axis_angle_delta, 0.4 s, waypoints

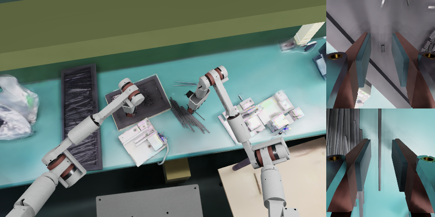R 530 -260 20, 1 0 -100, 65 -76 0, 22. L 548 11 21, -1 -1 -100, 94 -35 -1, 22. Camera 136 -65 1342, 30 -4 -95, -11 -99 1

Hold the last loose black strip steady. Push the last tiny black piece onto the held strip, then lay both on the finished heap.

right position: -0.1 0.1 -0.3; rotation: -0.52 0.42 -0.74 0.6; gripper: 1.4
left position: 0.2 0.1 -0.3; rotation: 0.04 -0.02 1.00 3.6; gripper: 1.4
